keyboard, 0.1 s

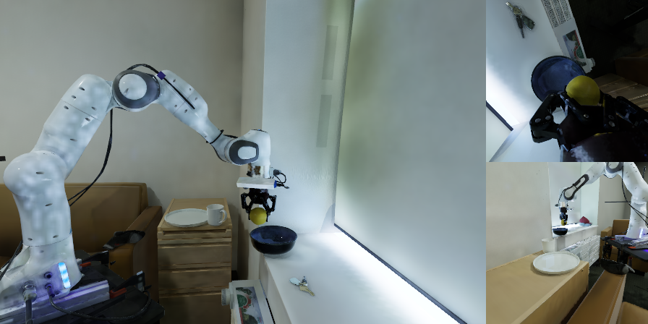R 63 351 954, 0 100 0, -95 0 31, 66. Camera 516, 0 13 99, 100 0 0

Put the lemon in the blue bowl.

> d8 f8 x40
